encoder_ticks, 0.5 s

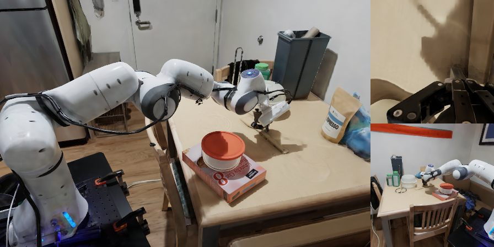R joints -1 74 -2 -47 -3 147 -82, 895 -29 17, 44 -7 -90, -89 13 -44, 0. Camera 70 -615 688, 44 70 -56, 85 -53 0
2041,2893,2026,1512,2017,3721,1119,0

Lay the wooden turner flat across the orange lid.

2037,2877,2036,1511,2023,3643,1110,0
